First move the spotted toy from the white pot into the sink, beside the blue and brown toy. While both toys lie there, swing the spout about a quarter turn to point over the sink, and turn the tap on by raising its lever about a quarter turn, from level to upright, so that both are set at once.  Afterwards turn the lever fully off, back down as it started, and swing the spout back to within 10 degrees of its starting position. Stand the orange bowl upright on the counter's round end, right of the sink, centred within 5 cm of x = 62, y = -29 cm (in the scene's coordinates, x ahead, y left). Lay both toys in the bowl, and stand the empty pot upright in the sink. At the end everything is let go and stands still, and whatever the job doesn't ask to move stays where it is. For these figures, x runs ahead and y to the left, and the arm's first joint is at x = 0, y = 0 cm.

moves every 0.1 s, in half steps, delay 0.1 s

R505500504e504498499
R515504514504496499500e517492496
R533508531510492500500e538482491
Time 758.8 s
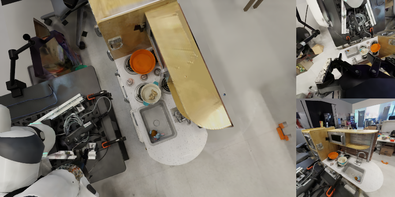C580 R448688225503599514496486599088e328605233

R555516552514486500500e566470487
R579524570520482501500e599460486
R603532585523478501500e632452488
R621542597526476502500e661448495
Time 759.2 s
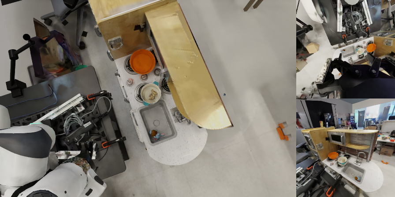C580 R454691235502597523489478597088e337602232

R636556608526474502500e689452507
R645574617523474501500e708460525
R650594625520476501500e722474545
R650614632516476499500e730492569
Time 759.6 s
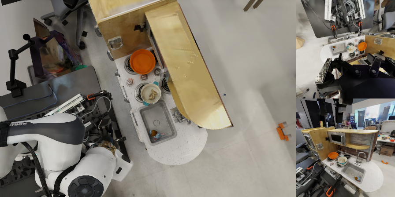C580 R471699254499593536477465591088e359597233

R648636636511478498500e732514592
R642656638505478497500e726536615
R632676638501478494500e714560633
R620692634496480491500e695584653
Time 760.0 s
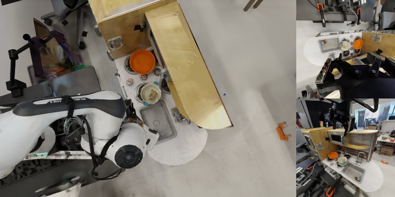C580 R485716273496591541469460586088e383598243

R608706623488480486500e672604671
R593712609480478482500e641624680
R578714594477476480500e612638680
R564708577474476476500e585650675
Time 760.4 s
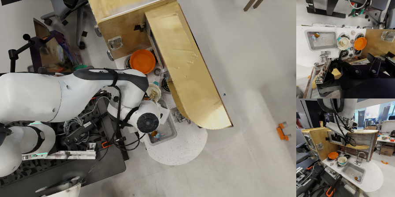C580 R496749295497593536458466584088e407612267

R554700562472476476500e559656665
R543686546472476476500e535656651
R535668534473476475500e516652634
R531648525473476475500e503642614
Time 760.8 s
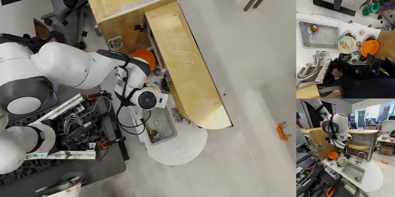C580 R498774304501597526448479583088e414629287

R529626514476478475500e494628594
R527600508480482477500e488612576
R527574504485484481500e488590557
R527548501490488485500e491564537
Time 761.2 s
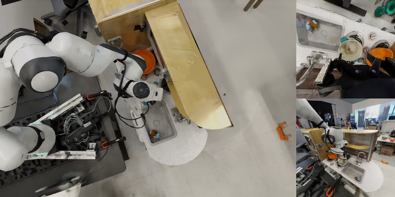C580 R497793306507599515439493579088e414645301

R529522500495492489500e496540519
R529506500496496491500
R527496501499498491500
R524494503500498493500
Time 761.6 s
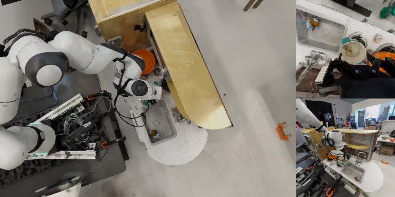C580 R498798306510599511437497577088e413652305

R521496503501498494500
R518498502501498494500
R516500502
R510502500
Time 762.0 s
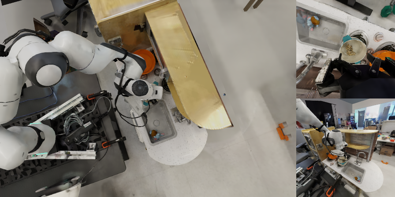C580 R500797306511599512436498577088e413652305

R504502499
hold
hold
hold
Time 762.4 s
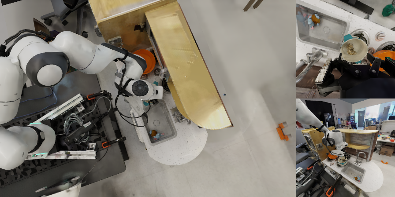C580 R501798306513598512436499577088e413653305

hold
hold
R501506502498496497467
R503512505496490493467
R504520507493486490470
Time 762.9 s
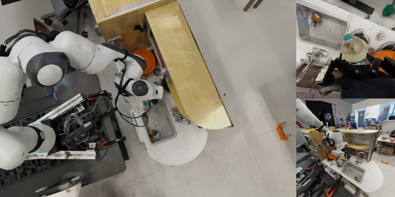C580 R501798306513598512435500576080e413653305

R506526508492484488480
R505530511492484488490
R507532510492482488500
R507532510493484490500
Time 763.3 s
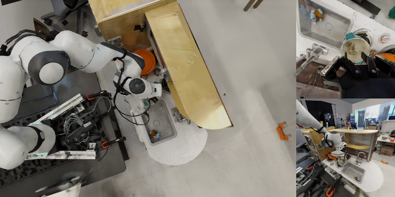C580 R502800307518598509429507571055e412656307

R508532509493486490500
R510542508496490493500
R510550508499494496500
R510544508
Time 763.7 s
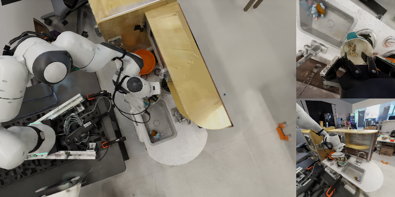C580 R502805308522597507425512565056e412661308

R511542505
R513538505
R512534507
R512530507
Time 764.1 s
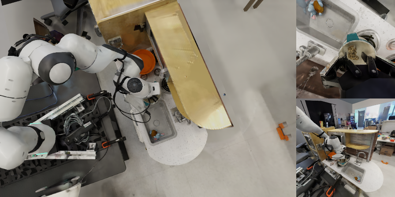C580 R503810308523597506425513564056e413666309

R509526506
R509524506
R507524507
R507524507
